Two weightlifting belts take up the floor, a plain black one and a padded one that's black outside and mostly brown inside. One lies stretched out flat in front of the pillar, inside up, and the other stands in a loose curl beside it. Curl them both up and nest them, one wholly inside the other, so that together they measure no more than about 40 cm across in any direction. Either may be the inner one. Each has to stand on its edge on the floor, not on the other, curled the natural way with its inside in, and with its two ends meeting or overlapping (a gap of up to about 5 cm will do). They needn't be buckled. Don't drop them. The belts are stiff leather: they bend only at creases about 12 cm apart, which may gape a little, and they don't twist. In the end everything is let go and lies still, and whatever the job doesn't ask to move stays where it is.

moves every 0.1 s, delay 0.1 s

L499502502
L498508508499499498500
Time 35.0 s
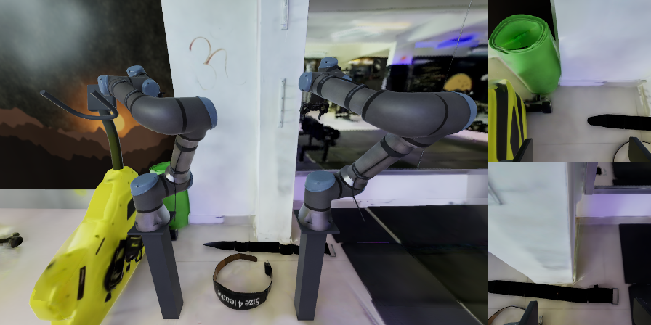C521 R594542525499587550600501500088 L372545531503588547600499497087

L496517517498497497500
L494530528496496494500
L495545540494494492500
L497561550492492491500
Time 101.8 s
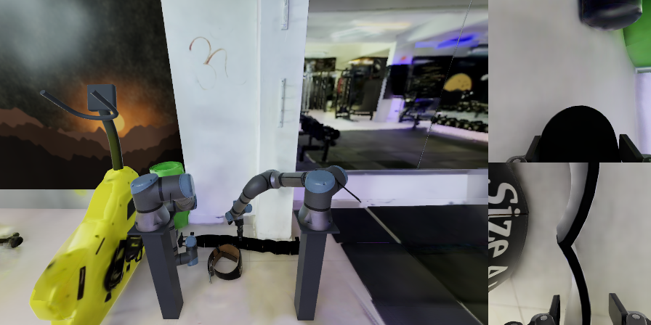C521 R485791561508592463516536592042 L380796565476566571501427568073

R499499500500500500460
R498498501501500500460
R498498501501500500460
R499498501501500500460
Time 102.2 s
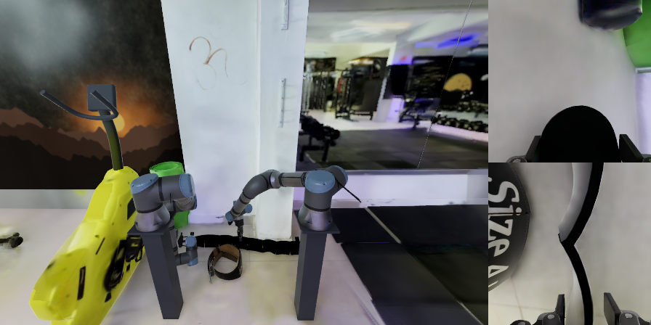C521 R484791561508592463516536592026 L380796565476566571501427568073

R500499501500500500474
R500500501500500500490
R501500501500500500492
R501500501500500500492
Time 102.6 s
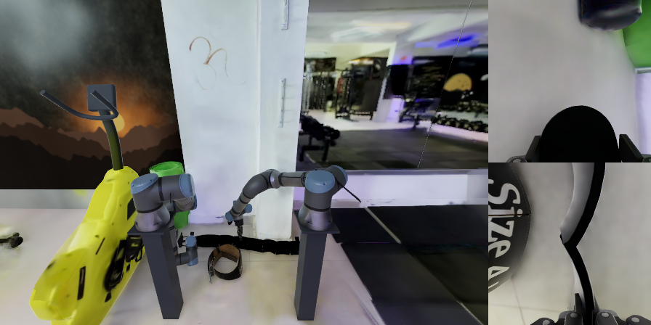C521 R484790561508593463515536592009 L380796565476566571501427568073

R501500501500500500492
hold
hold
hold
hold
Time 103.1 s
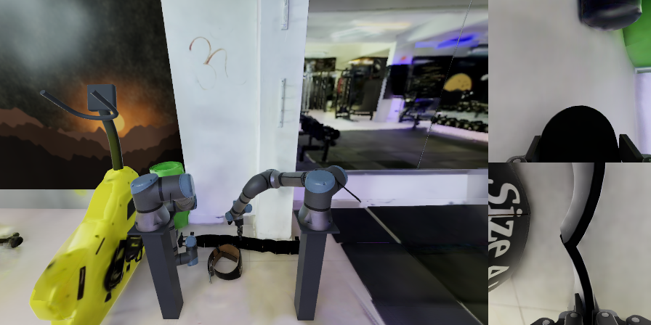C521 R484790561508593463515535592009 L380796565476566571501427568073

hold
hold
hold
hold
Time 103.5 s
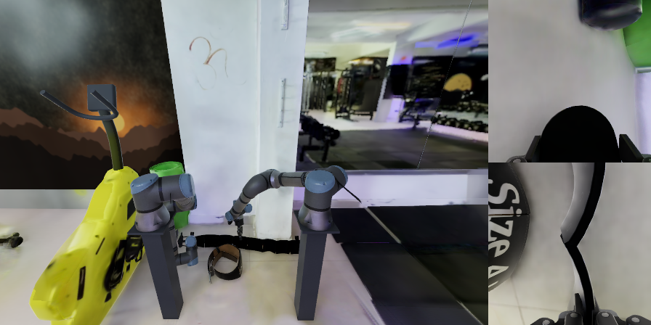C521 R484790561508593463515535592009 L380796565476566571501427568073

hold
hold
L500500500500499500515
L500500500500499500515
L500500500500499500515
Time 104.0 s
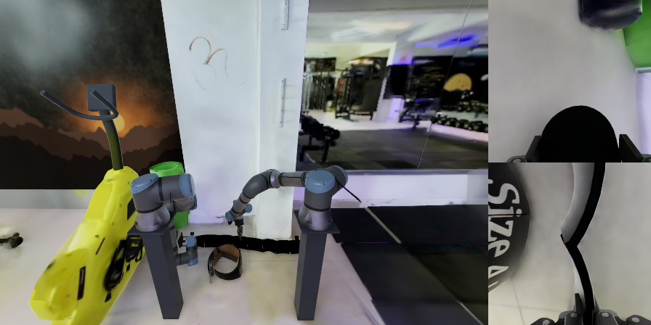C521 R484790561508593463515535592009 L380796565476566571501427568073

L500500500500500500515
L500500501500500500514
hold
hold
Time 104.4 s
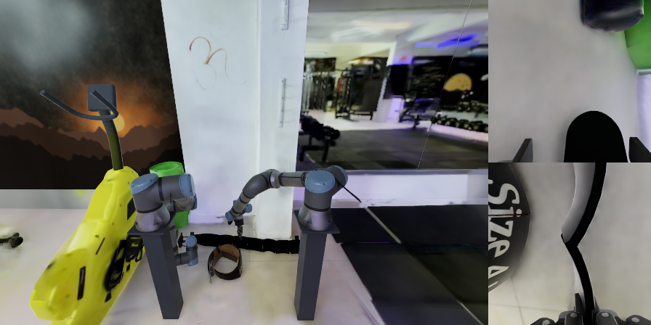C521 R484790561508593463515535592009 L379796565475566571500427568088

hold
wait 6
L502495496
L503491492498500500500
L505487489
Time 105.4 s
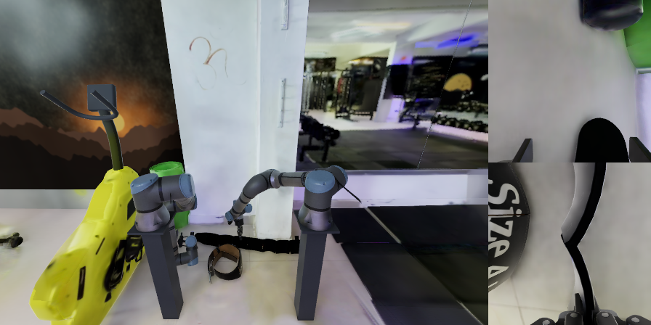C521 R484790561508593463515535592009 L380796564476566571501427568088

L506484486497500500500
L507482485496500500500
L507481485496500500500
L506485488497500500500
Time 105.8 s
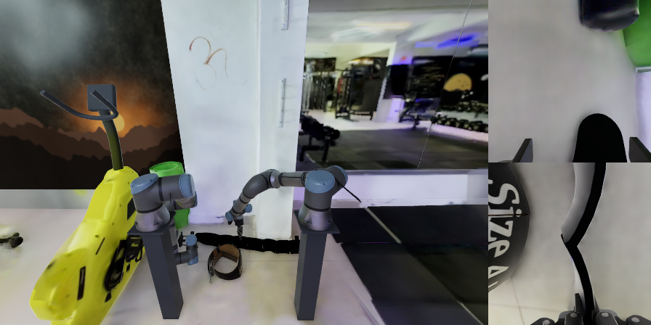C521 R484790561508593463515535592009 L382791561476568569501429571088

R500500498502500499492 L507484492492500501492
R500500497503500499492 L508483495488501501492
R500500497505500499492 L509482498484501502492
R499500497504500499492 L508485499486501502490
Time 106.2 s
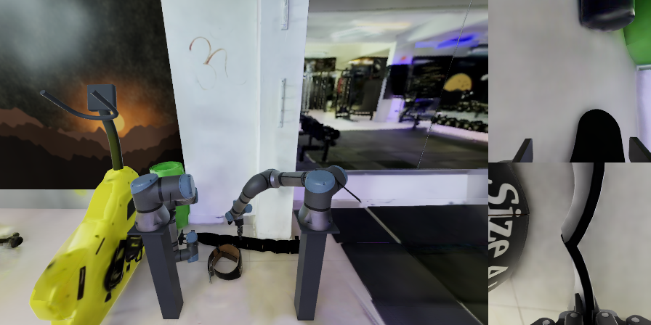C521 R484790561508593465516534593009 L383788559476573564501434575082

R499500496505500499492 L509484500484501502492
R499499496505500499492 L509484501482501502495
R499499495506500499492 L510483501481501502495
R499499495507500499492 L511481502479501502491
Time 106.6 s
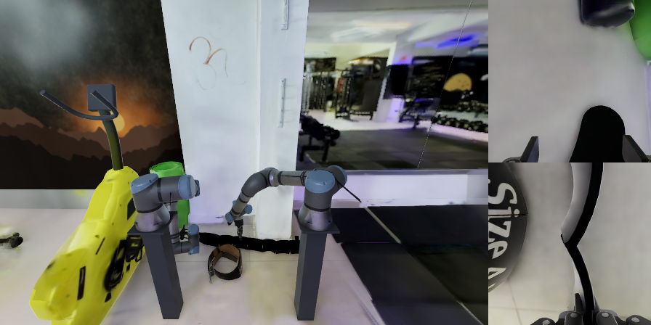C521 R484790560509595469516530594009 L385784560475580554503445584075

R499499494507500499492 L511480502478501502494
R499499495507500499492 L511480501478501502495
R499499494507500499492 L513481502476501503489
R499499494508500499492 L514483502474501503493
